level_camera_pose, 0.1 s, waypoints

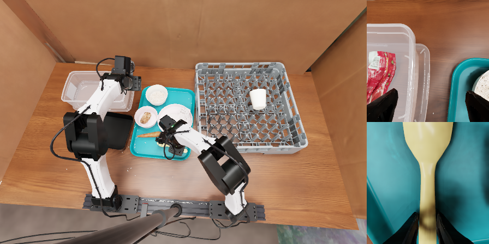R -22 853 228, -3 100 0, 31 1 95, 18. L -261 740 530, -10 83 55, 99 10 2, 71. Camera 872, 0 92 40, 100 -1 0
R495713307497600500531501595018 L435685383490583555599510502071

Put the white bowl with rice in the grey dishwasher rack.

R495709307497600500531501595000 L442683383490582557600509504063
